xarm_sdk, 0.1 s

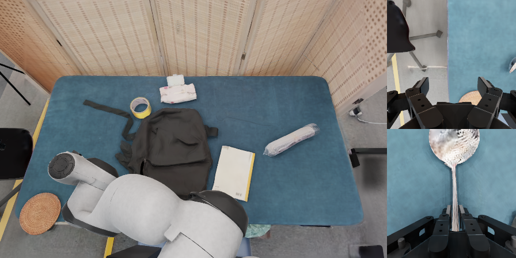R 343 427 33, 9 18 -98, 91 -41 1, 11. L 382 739 209, -1 0 -100, 10 -100 0, 75. Camera 216 2 888, 41 5 -91, 10 -99 -1
right.set_servo_cartesian([343.4, 427.0, 33.4, 179.7, -11.8, 65.6])
right.set_gripper_position(111)
left.set_servo_cartesian([382.4, 738.7, 209.4, 180.0, 0.5, 5.5])
left.set_gripper_position(748)

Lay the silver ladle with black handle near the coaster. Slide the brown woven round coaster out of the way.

right.set_servo_cartesian([343.9, 426.9, 33.3, 179.7, -11.8, 65.6])
right.set_gripper_position(36)
left.set_servo_cartesian([382.3, 738.2, 210.2, 180.0, 0.4, 5.5])
left.set_gripper_position(749)
